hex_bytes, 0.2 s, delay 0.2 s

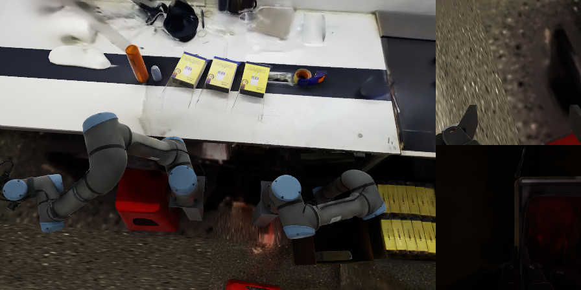R 727 2101 318, -11 99 8, -5 -9 100, 3. L -877 1364 297, -46 88 13, 39 7 92, 88. Camera 1475, 0 93 37, 100 0 0

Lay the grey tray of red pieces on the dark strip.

85084A5A77F081481BFFF800800800800800800000
